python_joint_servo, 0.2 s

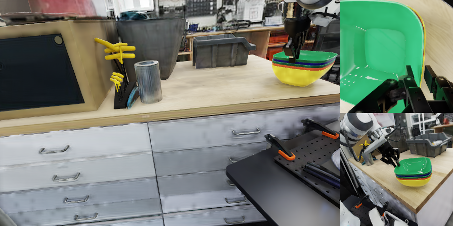R joints -13 -30 -4 -162 -32 140 -8, 351 -159 125, 8 -35 -94, -21 91 -35, 23. Camera -96 566 300, 82 -33 -47, -41 -91 -8
arm.servo_j([-0.227, -0.517, -0.072, -2.834, -0.555, 2.435, -0.145])
arm.gripper.move(0.023)

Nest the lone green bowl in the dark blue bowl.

arm.servo_j([-0.220, -0.531, -0.064, -2.835, -0.553, 2.420, -0.138])
arm.gripper.move(0.027)
